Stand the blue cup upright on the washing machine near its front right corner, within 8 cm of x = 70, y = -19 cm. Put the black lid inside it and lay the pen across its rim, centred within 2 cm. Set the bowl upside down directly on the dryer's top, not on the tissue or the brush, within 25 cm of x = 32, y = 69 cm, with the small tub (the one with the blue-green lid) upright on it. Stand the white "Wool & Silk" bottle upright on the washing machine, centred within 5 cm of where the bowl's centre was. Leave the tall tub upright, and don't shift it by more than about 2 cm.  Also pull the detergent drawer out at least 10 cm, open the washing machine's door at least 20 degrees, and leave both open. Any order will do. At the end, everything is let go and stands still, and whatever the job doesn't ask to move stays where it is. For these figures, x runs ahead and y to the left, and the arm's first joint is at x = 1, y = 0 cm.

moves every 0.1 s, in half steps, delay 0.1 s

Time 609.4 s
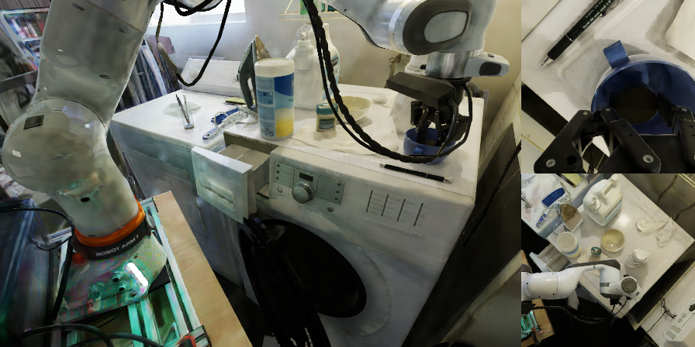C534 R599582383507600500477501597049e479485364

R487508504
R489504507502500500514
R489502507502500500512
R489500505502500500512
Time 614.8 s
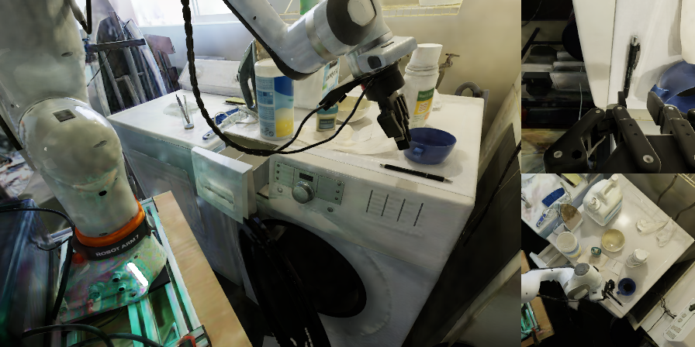C534 R575569369541587471557500582028e448461356

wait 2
R502516500
R502532500500502500500
R504548501
R508558501
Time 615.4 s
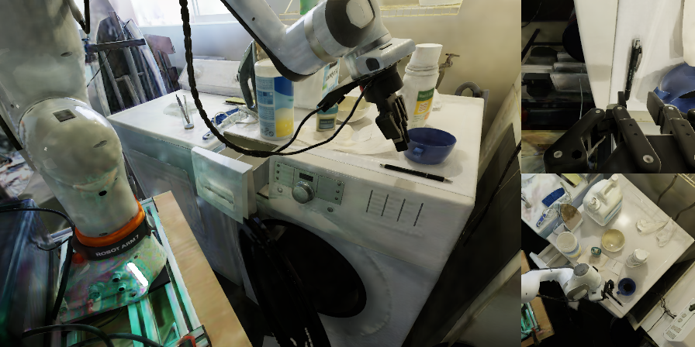C534 R574572369541587472558500582028e449462357

R512562500
R514560498
R514552498
R515544496
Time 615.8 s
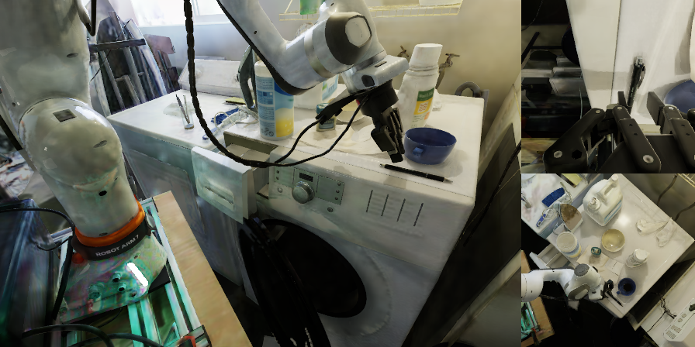C534 R574579369540587472558500582028e451463359

R513536496
R513530496
R513522496
R513516496
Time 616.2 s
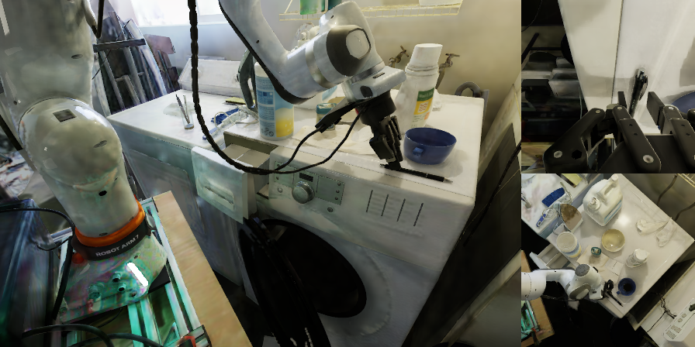C534 R574583369541587472558500582028e453465361

R513512496
R513510496
R513508496
R513504496
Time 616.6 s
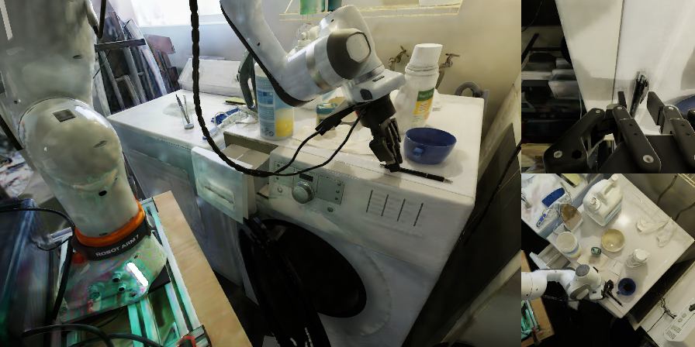C534 R574584369541587472558500582028e454465362

R510500499
R506500501
R504500503
hold
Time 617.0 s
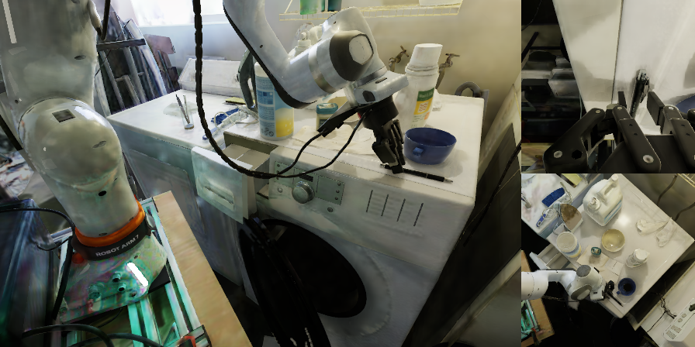C534 R576585368541587471558500581028e455466362

hold
hold
hold
hold
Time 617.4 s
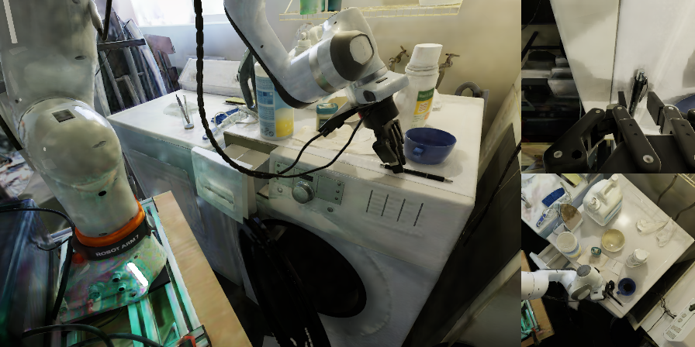C534 R576585369541586471558500582028e455466362

hold
hold
R498498500500502500472
R498498500500502500472
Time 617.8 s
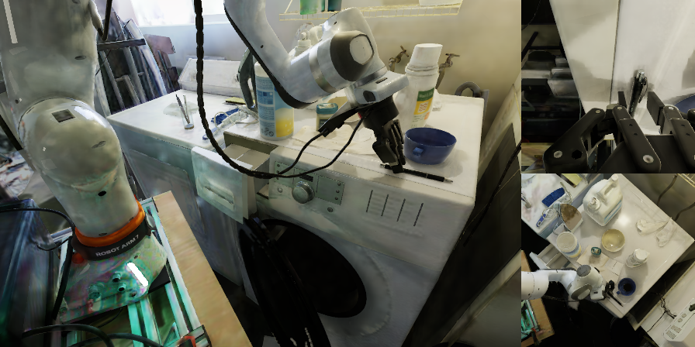C534 R576585369541587471558500581026e455466362

R498498500500502502474
R498498500500500502484
R498498500500500502486
R496498497500500502486
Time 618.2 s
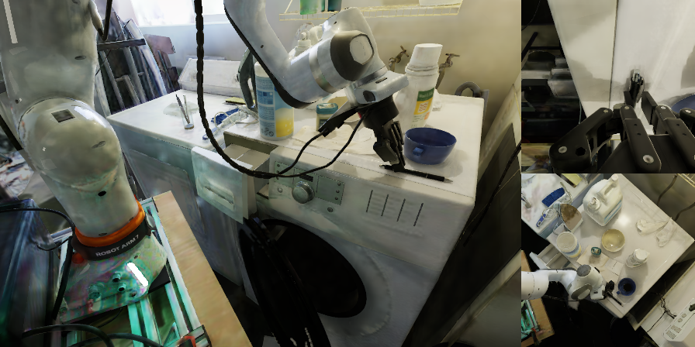C534 R576585369541587471558500581015e455466362

R496500497500500502486
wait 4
R498482502
R498466502
R499434504500498500490
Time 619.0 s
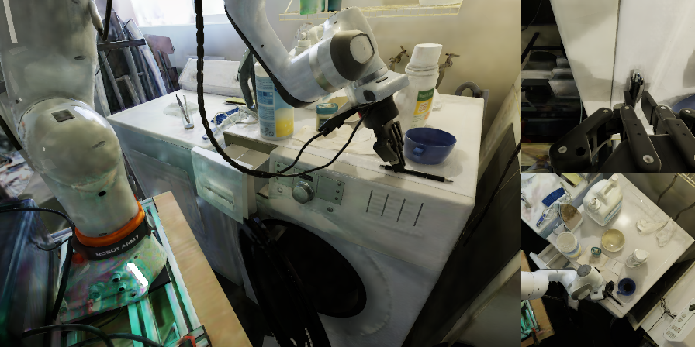C534 R576584368540587470558500581015e454465361

R501408506500494500490
R513400522500484500490
R525404538500474498490
R545432556500468500490
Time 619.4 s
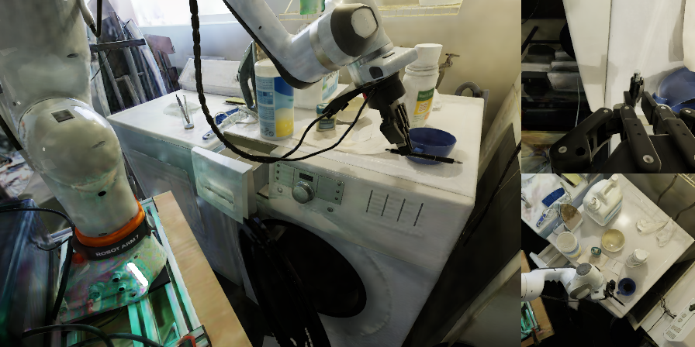C534 R579570371543586473553500585015e451463359

R560458568500464500490
R566484567500468502490
R570500564500472502490
R566514551498476500490
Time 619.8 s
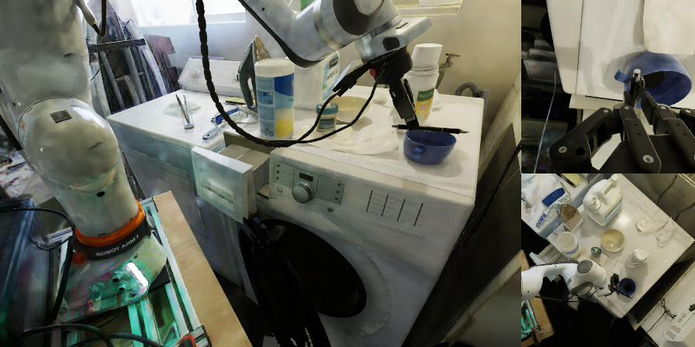C534 R585563381545587481539500592015e451463359

R559522542498478500490
R545520526498484498490
R534516517501490496490
R525510509501494496490
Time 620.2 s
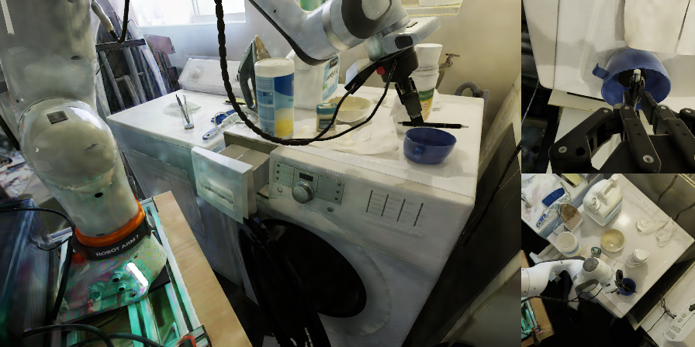C534 R589565385545587483532502595015e455466362

R521506507503496496490
R519506507503498496490
R517506506
R516508504
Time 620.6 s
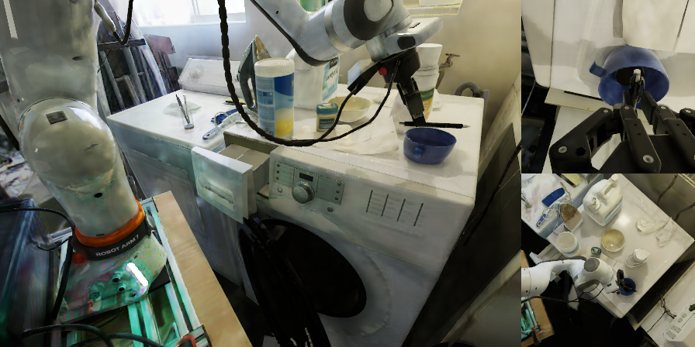C534 R591565385546587484531501595015e456466362

R510506503
R506504501
hold
hold
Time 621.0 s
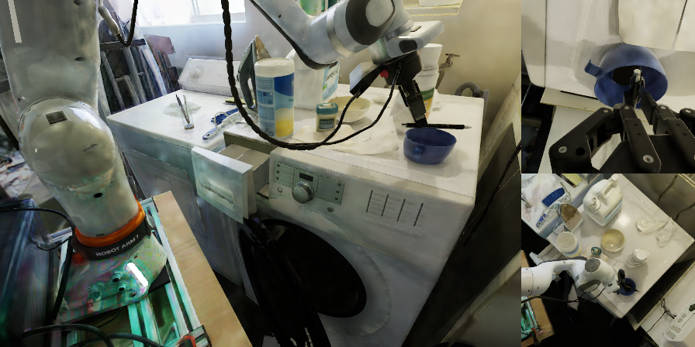C534 R592566386547587485530500595015e457467363

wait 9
R500510500
R502520500
R504526501
R504532501
